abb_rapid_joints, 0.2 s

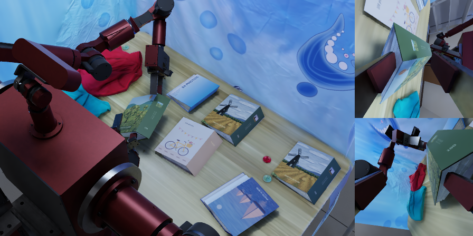R joints 74 -106 -123 -98 33 8 11, 291 98 129, 81 59 -5, 20 -35 -91, 92. L joints -146 -108 90 -41 -47 127 26, 469 132 119, -68 -53 -51, -52 -15 84, 52. Camera -256 -593 1300, 46 40 -79, 65 -76 0
T_ROB_R: MoveAbsJ [73.5,-106.3,-123.2,-97.5,32.7,8.4,11.3], vmax, fine, tool0;
T_ROB_R: g_MoveTo 92.0;
T_ROB_L: MoveAbsJ [-145.6,-107.6,89.9,-40.7,-46.7,126.8,26.3], vmax, fine, tool0;
T_ROB_L: g_MoveTo 52.1;

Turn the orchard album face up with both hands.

T_ROB_R: MoveAbsJ [72.8,-107.1,-124.9,-97.3,27.0,4.7,6.5], vmax, fine, tool0;
T_ROB_R: g_MoveTo 91.0;
T_ROB_L: MoveAbsJ [-146.7,-106.9,88.6,-40.2,-50.0,128.8,32.5], vmax, fine, tool0;
T_ROB_L: g_MoveTo 50.7;
